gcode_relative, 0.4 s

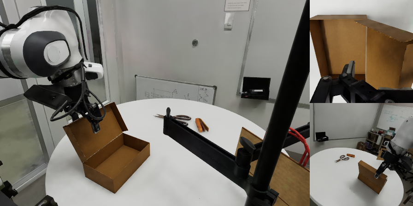R 441 55 152, 14 0 -99, 4 100 0, 87. Camera 108 -379 473, 79 45 -42, 49 -87 0

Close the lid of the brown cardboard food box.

G91 G1 X-1.0 Y-68.3 Z0.5
